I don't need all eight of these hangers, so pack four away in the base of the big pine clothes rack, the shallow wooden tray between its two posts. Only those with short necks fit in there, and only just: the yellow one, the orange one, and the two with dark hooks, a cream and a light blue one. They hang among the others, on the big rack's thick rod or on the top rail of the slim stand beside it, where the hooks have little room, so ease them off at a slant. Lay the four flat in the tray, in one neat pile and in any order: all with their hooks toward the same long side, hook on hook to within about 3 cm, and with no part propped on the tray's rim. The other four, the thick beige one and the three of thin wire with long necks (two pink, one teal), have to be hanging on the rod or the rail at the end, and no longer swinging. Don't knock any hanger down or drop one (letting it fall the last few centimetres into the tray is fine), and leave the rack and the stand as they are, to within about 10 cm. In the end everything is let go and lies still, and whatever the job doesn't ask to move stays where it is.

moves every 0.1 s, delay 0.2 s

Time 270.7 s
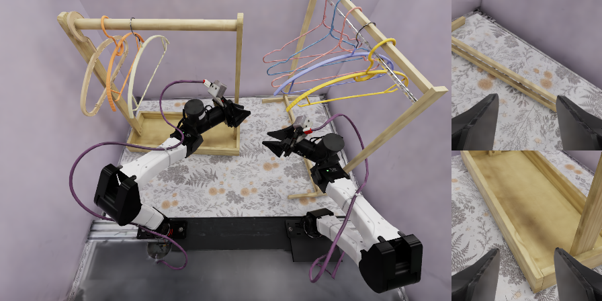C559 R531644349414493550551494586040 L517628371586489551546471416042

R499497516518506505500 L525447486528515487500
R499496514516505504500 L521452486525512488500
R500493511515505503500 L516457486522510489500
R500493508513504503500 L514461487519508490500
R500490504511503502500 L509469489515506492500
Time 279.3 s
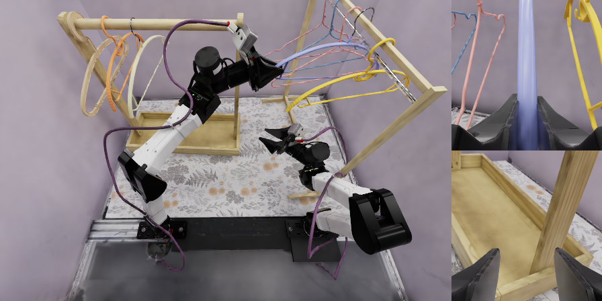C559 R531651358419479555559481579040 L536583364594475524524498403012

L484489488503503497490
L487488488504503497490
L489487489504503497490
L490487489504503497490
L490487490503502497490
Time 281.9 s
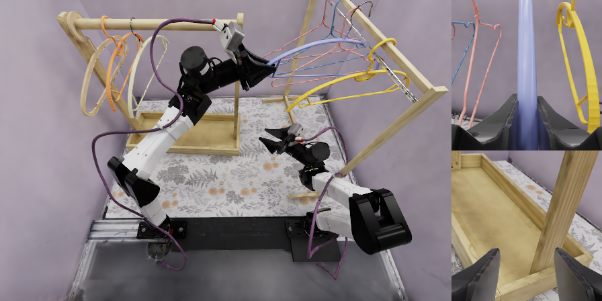C559 R531651358419479555559481579040 L530579361594471520521501402012

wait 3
R502497497501501501500 L491504499496498503490
R503495493503502501500 L482507498493497505490
R505491488505503502500 L470512496489496508490
R506488486507504503500 L458513492486495510490
R510485485508505503500 L447513485484495512490
R512484484509506504500 L443514478482496513490
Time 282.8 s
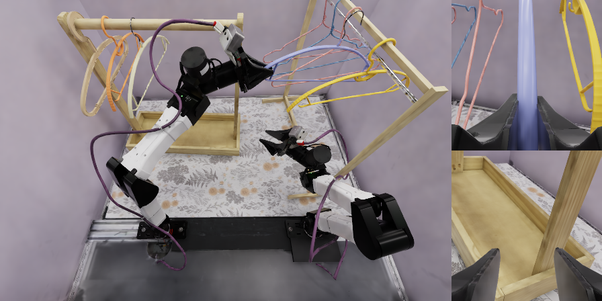C559 R531650356419478555559480578040 L529583363594476522522497403012

R514482484510506504500 L443522474480497514490
R515482484510507504500 L445531474477497516490
R516484488509507504500 L447540474474497516490
R516487491508507504500 L448544473473497516490
R514494499504507503500 L447543471473497515490
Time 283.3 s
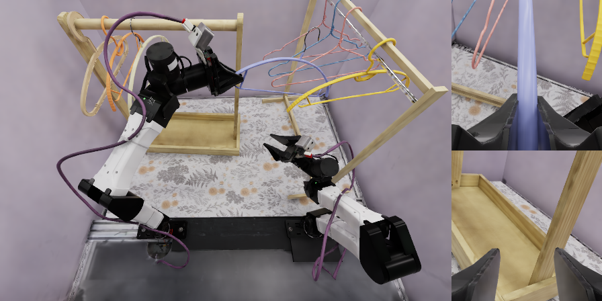C559 R533645348422470554561475575040 L508585360594492535533484407012

R512499505501507502500 L447541467474497514490
R510504513497507501500 L451536465476497512490
R508509518494507501500 L456531464479498510490
R505514522491507500500 L464523465483499508490
R503516525490506499500 L469517466486500506490
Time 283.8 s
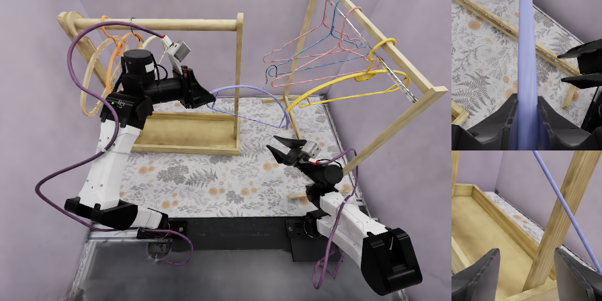C559 R536642344424464554564472572040 L487601355587522543548461422012

R502517526489506499500 L475511468489501504490
R501512525491505499500 L479506470491501503490
R502501519496505500500 L487500473495503501490
R503493513500504500500 L494495476498504500490
R503489509502503501500 L499492479500505498490
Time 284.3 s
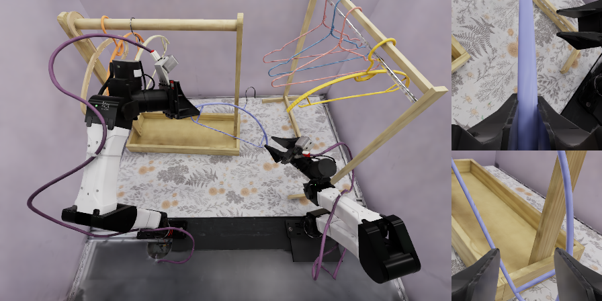C559 R536651349425474561566481573040 L476609351582537544557453433012

R502488508502503501500 L500491481501505498490
R502488508503503501500 L501490482502505498490
R502488508503503501500 L500489483502505498490
R502490507503502501500 L500490485502504498490
R502495505 L500492489502503498490
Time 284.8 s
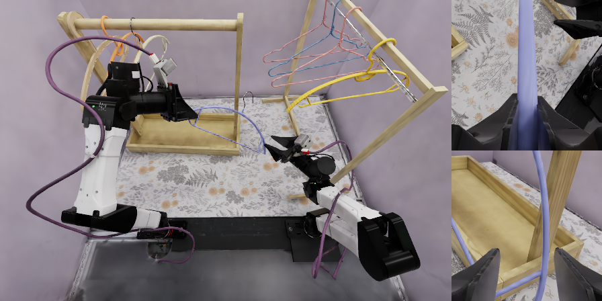C559 R536651351426475562567482572040 L474610348582539542558451435012

R501497502 L501498495
R502496500
R502495500 L501504504
R501496500 L500505505
R500496499 L500505505
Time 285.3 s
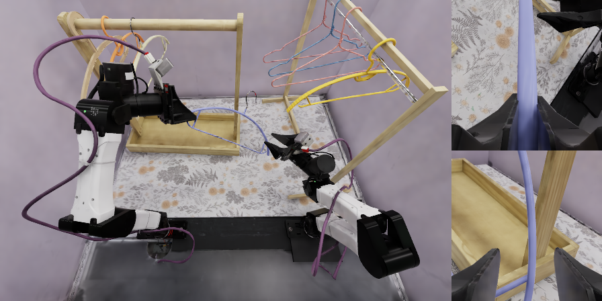C559 R536650353427475563568482571040 L474606344584536541554452431012

R500498499 L500505505
L500505505
L500505504
L500504503
L500503502
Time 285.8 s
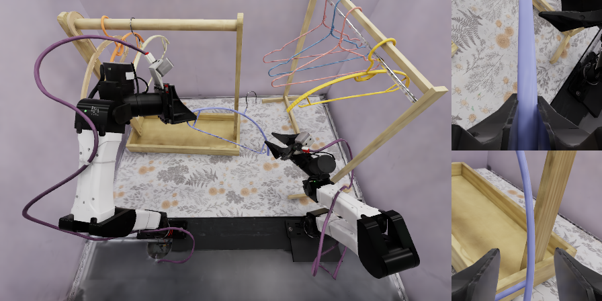C559 R536649353427473563568481571040 L474606344584536541554452431012

L500502502
hold
hold
hold
hold
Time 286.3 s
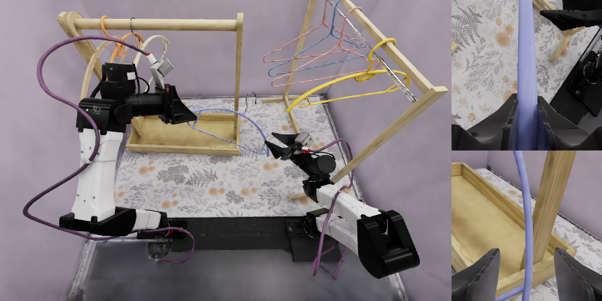C559 R536649353427473563568481571040 L474607345584537540554451432012

hold
R496506506
R492511512499500499500
R489514516
R489513517
R490507513
R492498509504501501500
R493496508504501502500
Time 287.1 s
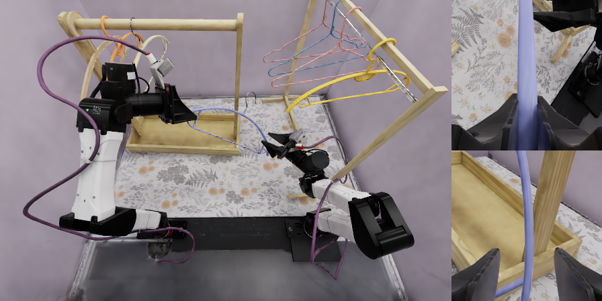C559 R534655357426477564567483572040 L474607345584537541554451432012

R494498507
R496499505501501501494
R497498502501501501494
R498497501501501501490
R498498500501500500494
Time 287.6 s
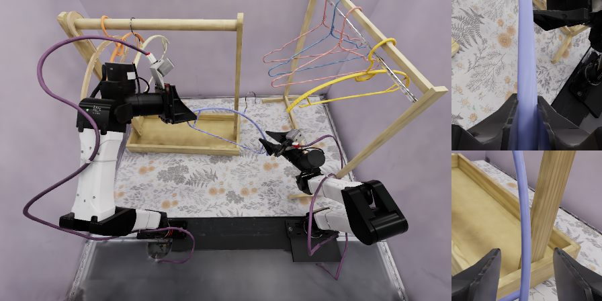C559 R532655360427476563568482571038 L474607345584537541555451432012

R498499500501500500490
R498499500501500500494
R498499500501500500490
R499500501500500500493
R500501501500500500479
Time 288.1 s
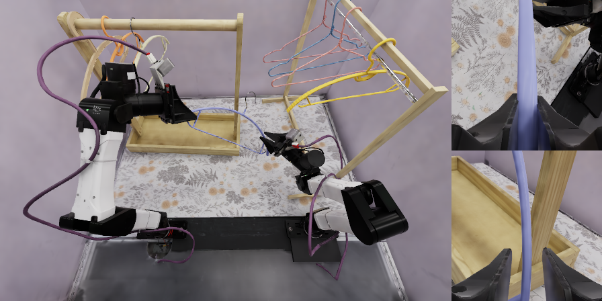C559 R532655360427474563568481571022 L474607345584537541555451432012

R500502501499500500483
R500503501499500500491
R500503501499500500494
R500503501499500500494 L500500499500500500522
R501502500499500500494 L500499499500500500522
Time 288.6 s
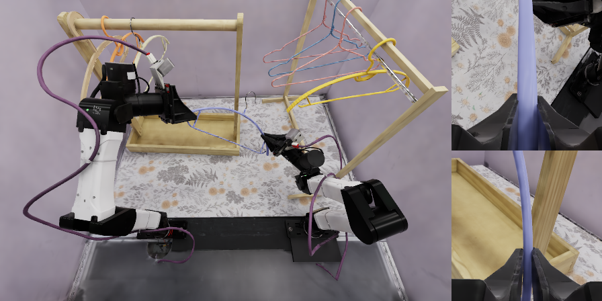C559 R531654360427474563568481571007 L474607345584537541555451432012

R501502500 L498493502500500500529
L496488505500500500511
L495480507500501500507
L492477507
R494503501499499498494 L489478502501500501500
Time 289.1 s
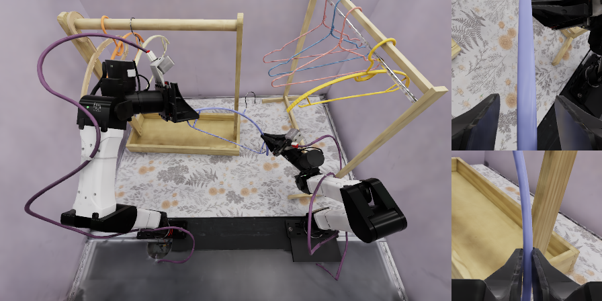C559 R531655360427474563568481571007 L474606348583537541555451432041

R487506503498498496494 L486481498502499501500
R466513508496495489494 L477487492506493503500
R448518514495492484494 L469489490510489504500
R438525519492492480494 L463491489514485506500
R439532523489495477494 L460488490519482507500
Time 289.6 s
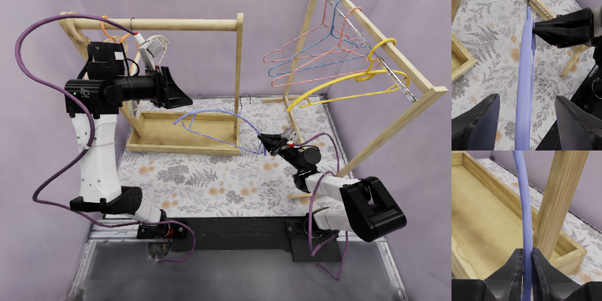C559 R526656361423478560564479574007 L469598352581535547559454434041

R445538525486498476494 L460486493522480508500
R448539525485500476494 L459486498522479508500
R452541526484502476494 L459487502522479509500
R453542525483503476494 L457487505521478509500
R456540524483504476494 L457488505521478510500
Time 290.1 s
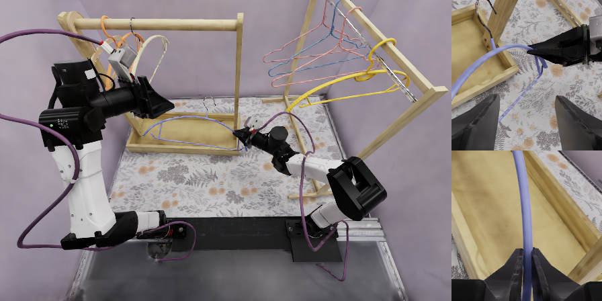C559 R503662369416501554552475582007 L457597348568530567573466441041

R458539524484505476494 L457488504521477510500
R463537523484505477494 L458488503520478510500
R467537523485505478494 L458488503519478509500
R473536522485505479494 L459490505518479509500
R477534521486504481494 L460493507516480509500
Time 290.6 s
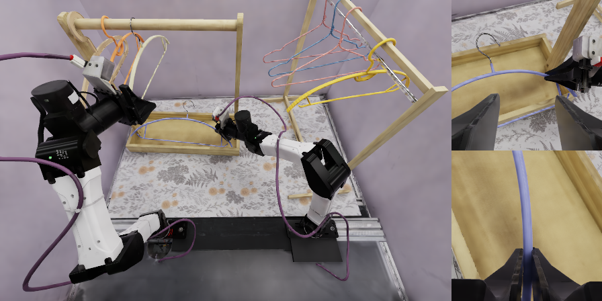C559 R482674382423534554549478584007 L441595348543517589590484459041

R483531519487503484494 L464497508513482508500
R488528516488502486494 L466497508512483507500
R492523512489501489494 L471498507510486506500
R495518510491500492494 L475499506509488505500
R497514508493500494494 L479497504507490505500
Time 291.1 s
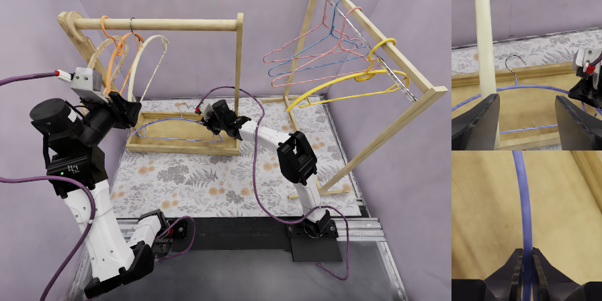C559 R472684394434555552550481584007 L430597350524507597597494477041

R498511507494500496494 L482498504506491504500
R498507503496500497494 L486496502505493504500
R500504501497499499494 L490496501504494503500
L492495499503496503500
L493494498503496503500
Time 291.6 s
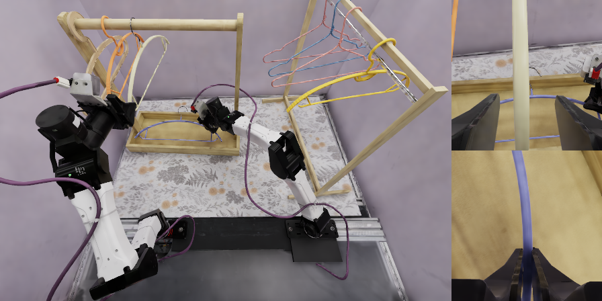C559 R470688397439563548550483585007 L425599352516503599599497484041

R499498501 L494495498502497503500
R499498502 L495496498502497502500
R499497502 L495497498502497502500
R499497502 L496497499502498502500
L497499499
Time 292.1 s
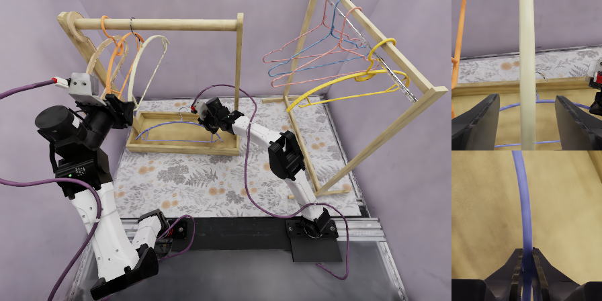C559 R471689396439564547550484585007 L424598352514501599599498486041

L498501501
R499502499 L499502502
R498501499 L500502501
hold
hold
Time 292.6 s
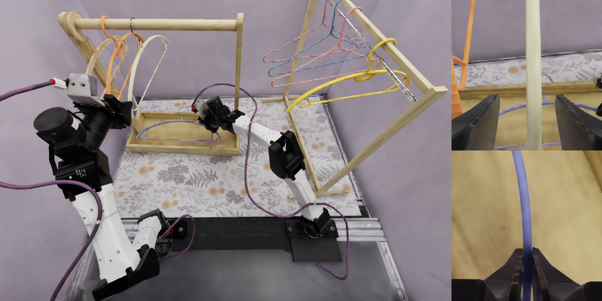C559 R471689397439563547549484586007 L423597352512500599599500488041

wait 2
R500506500 L503501509
R501512501 L506502518
R501520501 L507502528
R501528502 L507503535
R502536501 L502504536
